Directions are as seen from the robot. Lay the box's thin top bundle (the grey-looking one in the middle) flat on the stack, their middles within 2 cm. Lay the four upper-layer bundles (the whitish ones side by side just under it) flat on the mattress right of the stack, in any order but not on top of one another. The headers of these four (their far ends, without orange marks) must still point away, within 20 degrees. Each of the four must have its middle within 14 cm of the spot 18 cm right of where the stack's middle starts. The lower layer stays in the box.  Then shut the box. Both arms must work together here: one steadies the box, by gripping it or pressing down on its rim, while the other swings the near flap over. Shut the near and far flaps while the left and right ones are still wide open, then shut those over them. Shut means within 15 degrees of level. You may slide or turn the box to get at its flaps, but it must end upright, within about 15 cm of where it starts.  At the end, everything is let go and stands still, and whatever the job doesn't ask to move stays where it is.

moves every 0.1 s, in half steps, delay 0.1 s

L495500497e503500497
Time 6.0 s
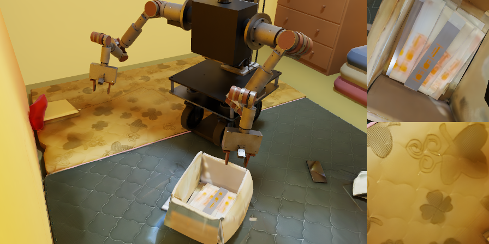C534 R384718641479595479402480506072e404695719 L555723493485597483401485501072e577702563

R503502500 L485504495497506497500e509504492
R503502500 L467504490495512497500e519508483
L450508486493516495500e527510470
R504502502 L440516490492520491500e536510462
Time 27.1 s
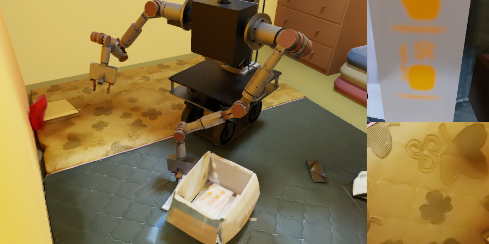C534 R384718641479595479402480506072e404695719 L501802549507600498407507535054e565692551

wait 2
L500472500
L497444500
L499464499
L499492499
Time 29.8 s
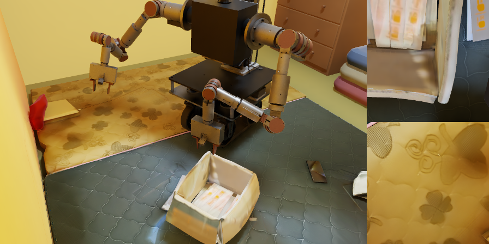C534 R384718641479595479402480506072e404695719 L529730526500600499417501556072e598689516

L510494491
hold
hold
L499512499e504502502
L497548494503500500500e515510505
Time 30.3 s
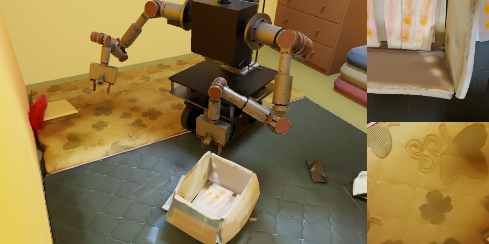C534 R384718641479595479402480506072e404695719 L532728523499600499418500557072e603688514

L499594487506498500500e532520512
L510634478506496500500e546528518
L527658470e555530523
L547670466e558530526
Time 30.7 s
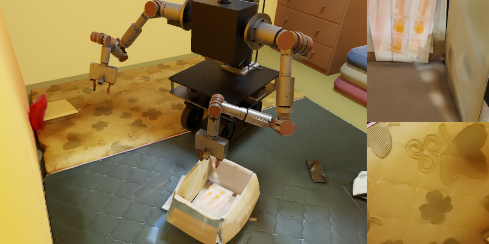C534 R384718641479595479402480506072e404695719 L532750520498600503417497556072e609692516

L564666464497500497500e557526524
L573646464496502496500e551520521
L568614474496504496500e540514518
L546568485e526508511
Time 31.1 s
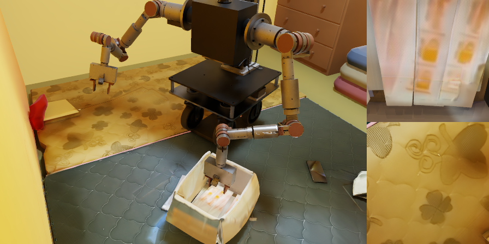C534 R384718641479595479402480506072e404695719 L544783513499600501418499557072e620697521

L520526495e510504505
L504504499
hold
hold
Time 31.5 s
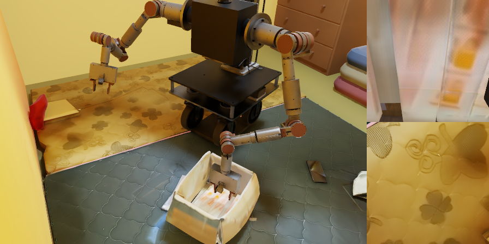C534 R384718641479595479402480506072e404695719 L549790512501600501418500558072e623699523

hold
L496518496e493504504
L492550491e478508512
L493556493e475510514
L497528497e485506508
L499504501
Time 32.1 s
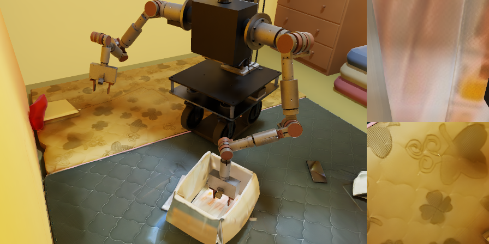C534 R384718641479595479402480506072e404695719 L548798510500600501418500557072e620700524

hold
hold
hold
L500502500500500500484
L500504500500500500484
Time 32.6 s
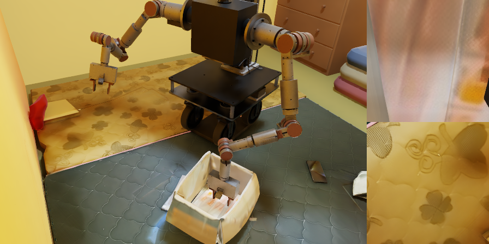C534 R384718641479595479402480506072e404695719 L548798510500600501418500557067e620700524

L501506499500500500494
L500506500
L500504500
L500504500
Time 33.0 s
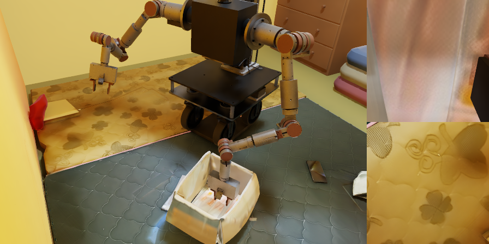C534 R384718641479595479402480506072e404695719 L548799510500600501418500557057e620700525

L500506500
L500506500
L500504500
L500500500
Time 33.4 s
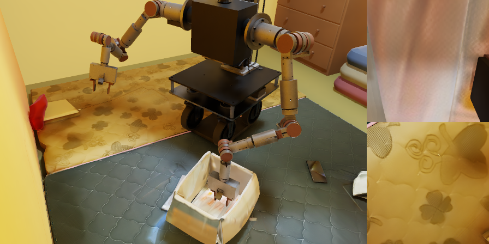C534 R384718641479595479402480506072e404695719 L548799510500600501418500558057e619700525

hold
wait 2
L499500499500500500483
L500500500500500500483
L501502501500500500494
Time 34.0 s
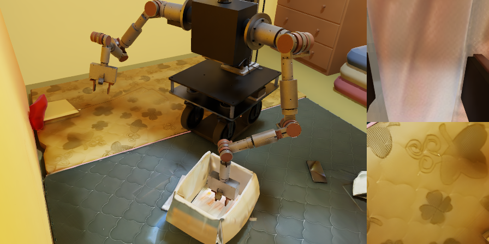C534 R384718641479595479402480506072e404695719 L548799510500600501418500557045e619700525

hold
hold
hold
L500500500500500500506
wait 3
L500484500
L500470500
L493438490
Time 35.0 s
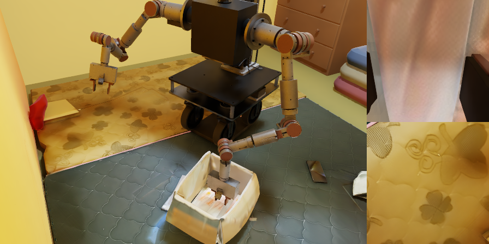C534 R384718641479595479402480506072e404695719 L548797510500600500418500558045e620699524

L488410481500504500500
L482400474
L482400474499504501500
L485398484499504501500
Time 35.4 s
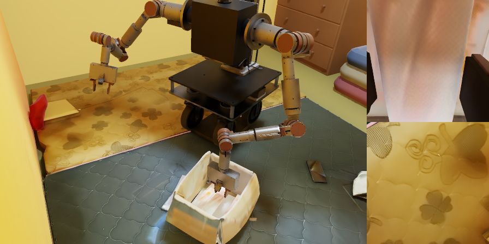C534 R384718641479595479402480506072e404695719 L545777506501600501420500560045e621694517

L489396494499504501500
L474406516504502507500
L459414532508500512500
L445426547509500513500
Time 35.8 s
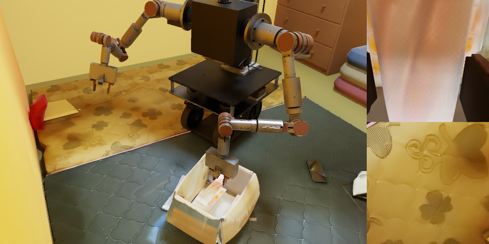C534 R384718641479595479402480506072e404695719 L542759508498600502421497561045e620690513

L436434555511500515500
L435440559512498516500
L435442559512498516500
L433442560512500516500
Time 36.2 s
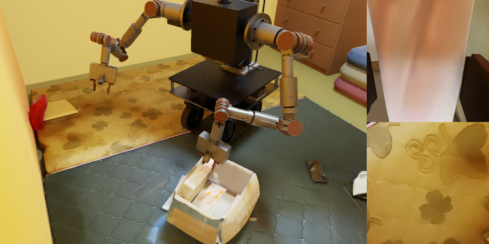C534 R384718641479595479402480506072e404695719 L529745520487599510421483559045e614691514

L433442560510500518500
L461466535507498510500
L490492509
hold
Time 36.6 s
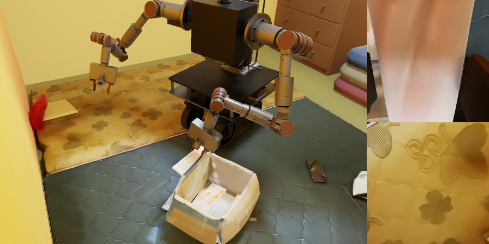C534 R384718641479595479402480506072e404695719 L518736529478596516423472558045e607692516

hold
L496504504e499500501
L481518517504500502500e491504508
L461540535510500505500e483512518
L445558552512500505500e475516526
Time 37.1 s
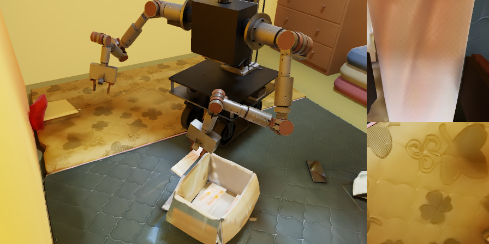C534 R384718641479595479402480506072e404695719 L515739531476595518423470556045e606692518

L435572569515498505500e466518534
L426584582518498508500e461522540
L423594594516498509500e458522546
L424600601515498511500e453520553
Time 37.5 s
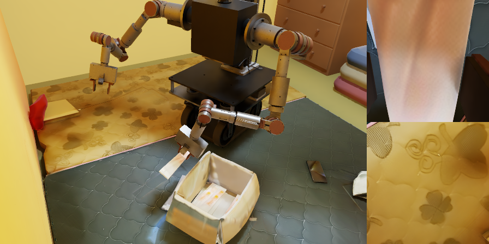C534 R384718641479595479402480506072e404695719 L499755546470591528424459551045e598696525

L426602607514498509500e452520557
L433600608512496511500e449516560
L439592609509496513500e451514563
L449588602505498512500e451510563
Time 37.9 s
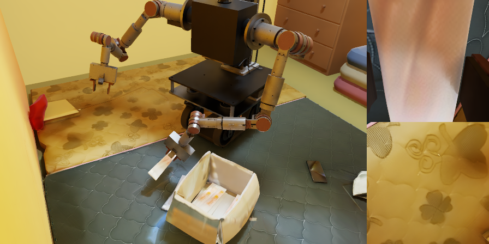C534 R384718641479595479402480506072e404695719 L483776567460585536427447544045e588700536

L455578594502500511500e451506563
L462564583501500513500e459504559
L468552575501500513500e465500553
L475542562499502511500e469498547
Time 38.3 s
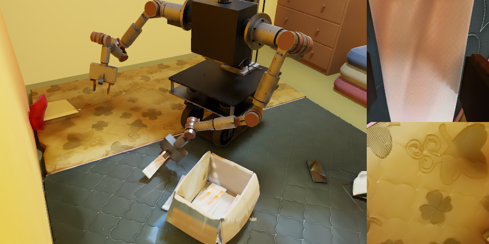C534 R384718641479595479402480506072e404695719 L474791586452580537432440542044e579701549

L482530549498502510500e475498538
L487520533498500507500e483498526
L493512519e489498515
L500504508e497500505
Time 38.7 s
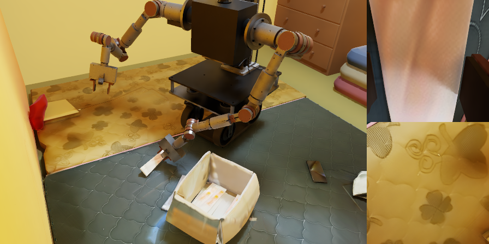C534 R384718641479595479402480506072e404695719 L470798595447577536436436543044e574701556

hold
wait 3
L500502500
L500504500
L499504499
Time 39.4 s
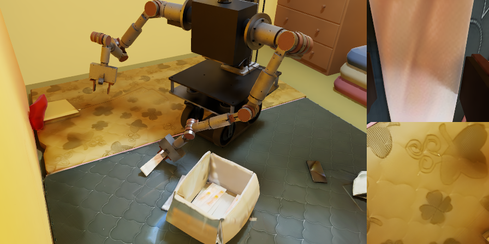C534 R384718641479595479402480506072e404695719 L470798595447577536436436543044e574701557

L500506500e509510525
L500506500e510512529
L498504504
L500504503
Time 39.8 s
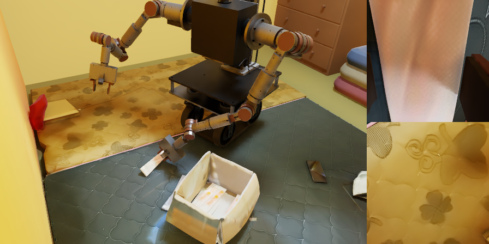C534 R384718641479595479402480506072e404695719 L470799595447577536437436544044e575702560

L500506500
Re501500501 L500504500e500500500
L500502500
L501506499
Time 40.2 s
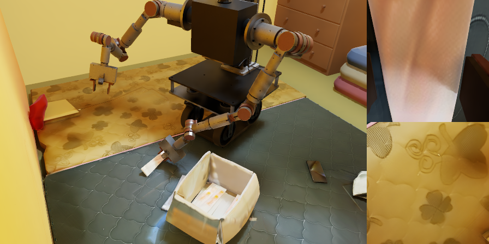C534 R384718641479595479402480506072e404695719 L470800596447577536437436544044e574702561

Re501500501 L501504499e499498496
L500500500
L500500500
hold
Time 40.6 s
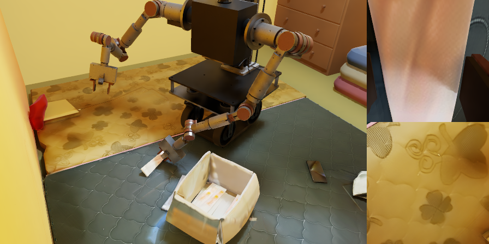C534 R384718641479595479402480506072e404695719 L470800596447577536437436543044e573702561

hold
L500500500500500500514
L500500500500500500509
hold
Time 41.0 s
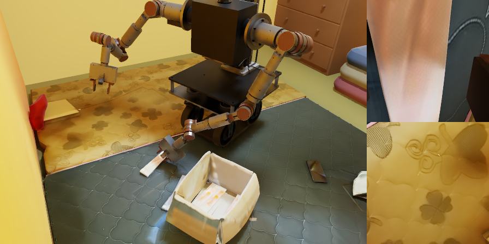C534 R384718641479595479402480506072e404695719 L469799596447576536437436543055e573701561

hold
hold
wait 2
L509474495
L516448488
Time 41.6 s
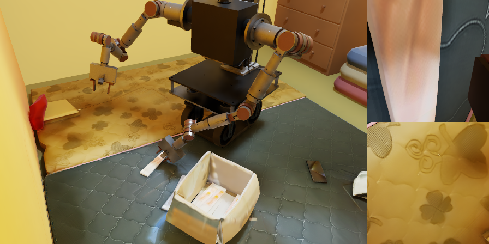C534 R384718641479595479402480506072e404695719 L470799595447577536436436543054e574702560

L510466491
L503492497e511506503
hold
hold
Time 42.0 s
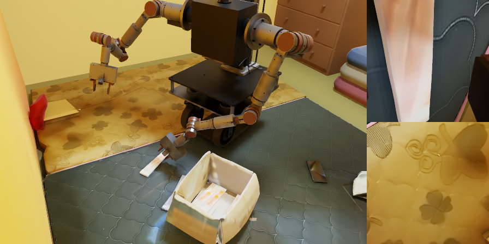C534 R384718641479595479402480506072e404695719 L472794593447577536437436544054e580704557

hold
hold
L524472473496500493518
L548442443491500487518
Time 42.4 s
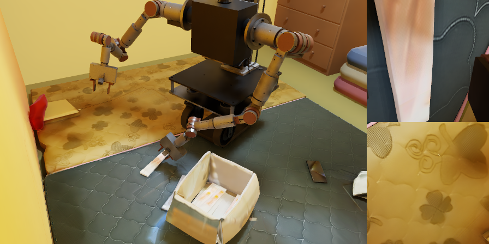C534 R384718641479595479402480506072e404695719 L473792593448578536436437544060e582705556

L556432428488500487505
L553430431488500487500e545504460
L555432432489500485500e537502467
L553430433489500485500
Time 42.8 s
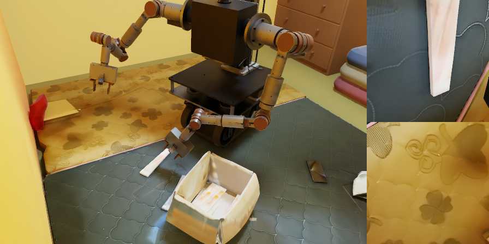C534 R384718641479595479402480506072e404695719 L486777578459587529429450549071e592705544

L553430431489500485500
L552430432488500487500
L553430431488500487500e514482458
L552430432489500485500e509480462
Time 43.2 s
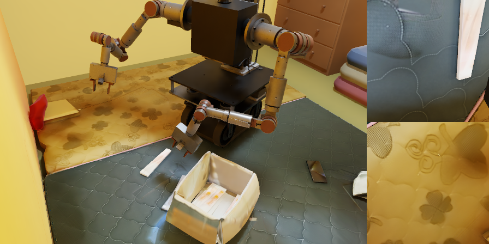C534 R384718641479595479402480506072e404695719 L498764566469592522424462552072e596702535

L552432432489500485500
L555432429489500485500
L556434428489500485500
L555438426489500488500
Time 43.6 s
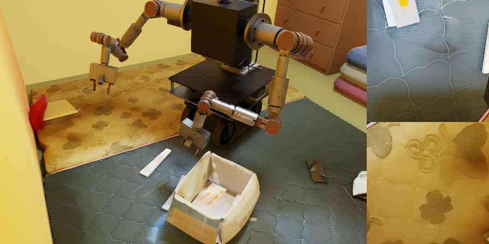C534 R384718641479595479402480506072e404695719 L512749550482597514420477555072e598696525

L556440425489500488500
L558440424491500487500
L556440425489500488500
L558440424488500487500
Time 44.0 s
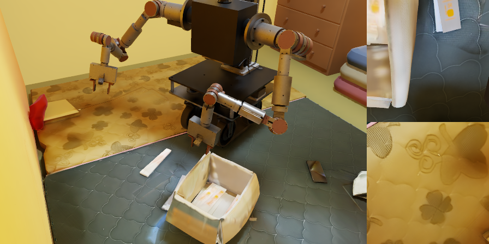C534 R384718641479595479402480506072e404695719 L523738536491599508419488557072e601689515

L559440425491500487500
L559440425491500487500
L533466456493500493500
L505490488
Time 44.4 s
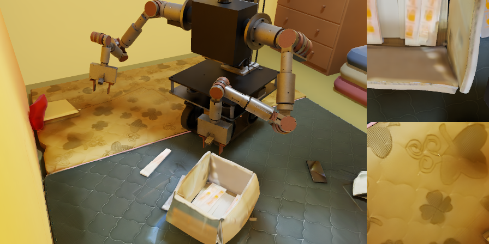C534 R384718641479595479402480506072e404695719 L534725521500600500418500557072e605681507

hold
hold
L497514497e504504502
L488550489504498502500e511512509
L486596478507496502500e519524515
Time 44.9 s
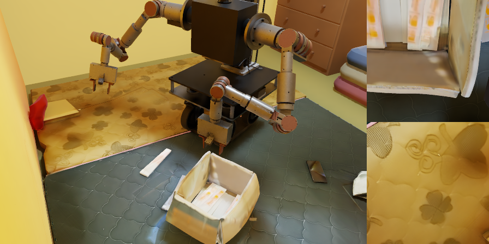C534 R384718641479595479402480506072e404695719 L533727520499600500418499557072e605681506

L492636464507494499500e527530521
L507664451504496499500e530534524
L527680443e535536527
L551678440496500498500e537534529
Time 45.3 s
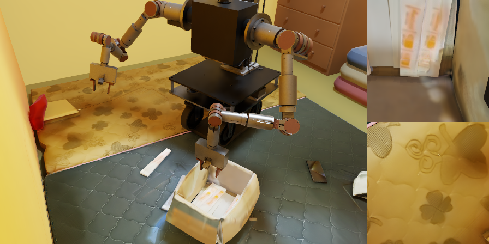C534 R384718641479595479402480506072e404695719 L533762509498600504417496555071e611687511

L564658445493502495500e534530526
L565622458495504494500e524522521
L544572477e516514512
L519526491e510504505
